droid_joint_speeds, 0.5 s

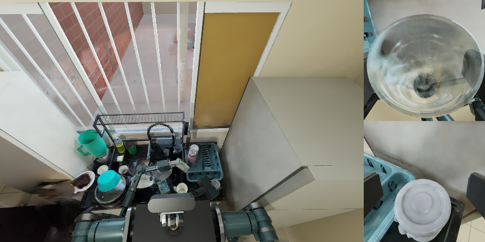R joints -102 94 40 -106 107 -112 -91, 296 -320 350, 40 -75 -52, -88 -47 0, 80. L joints -91 -103 110 -93 -79 63 1, 444 -26 423, 14 -99 8, -16 6 99, 70. Camera -73 -21 1544, 65 -4 -76, -6 -100 1

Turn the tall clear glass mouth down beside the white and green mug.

[0.00, 0.00, 0.00, 0.00, 0.00, 0.00, 0.00, 0.00, 0.06, -0.01, -0.47, -0.09, -0.46, 0.01, -0.48, 0.63]
